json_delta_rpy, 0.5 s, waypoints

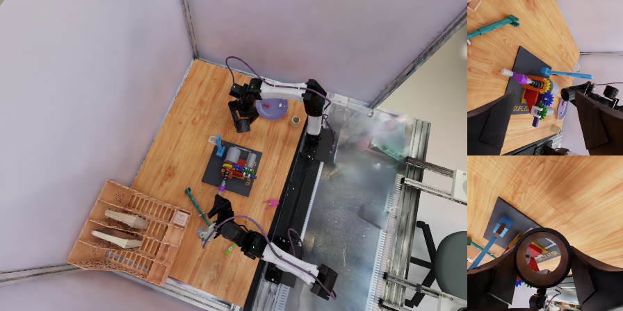R 363 -236 113, 20 19 -96, -76 -59 -28, 70. L 322 191 222, 82 -34 -47, 27 -50 82, 84. Camera 214 303 1349, 10 -28 -95, -94 -34 0

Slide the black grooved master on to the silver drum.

{"right": {"position": {"x": -64.8, "y": 0.7, "z": -40.1}, "rotation": {"roll": 5.2, "pitch": 18.2, "yaw": -10.1}, "grip": 0.34}, "left": {"rotation": {"roll": 0.0, "pitch": -0.1, "yaw": 0.0}, "grip": 1.00}}
